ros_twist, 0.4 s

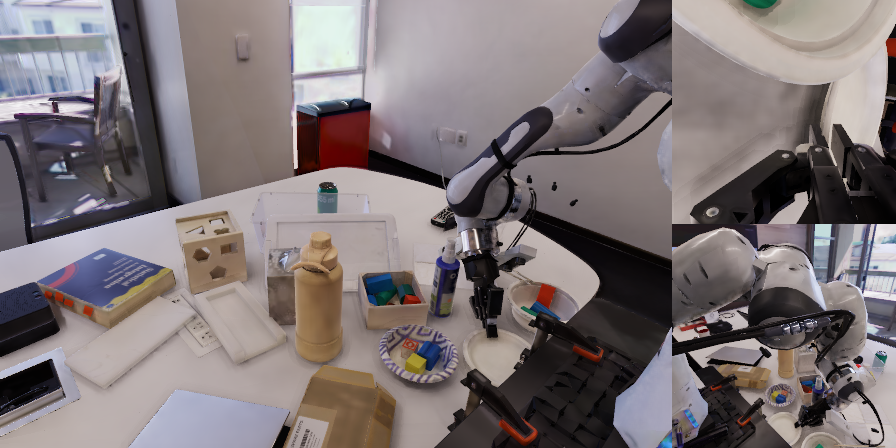R 323 -193 24, -57 46 -68, -53 42 73, 11. Camera 35 516 639, 65 -60 -47, -67 -75 2

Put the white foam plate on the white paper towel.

twist: {linear: {x: 0.000, y: 0.000, z: 0.000}, angular: {x: 0.00, y: 0.00, z: 0.00}}
gripper: {position: 0.011}
